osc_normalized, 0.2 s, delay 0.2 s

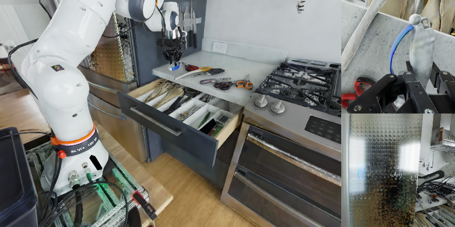R 693 258 50, 4 -2 -100, -37 93 -3, 28. Camera -57 -517 426, 55 60 -58, 73 -69 -2

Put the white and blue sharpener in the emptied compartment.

[-0.006, 0.000, 0.002, 0.000, 0.010, -0.010, 0.99]
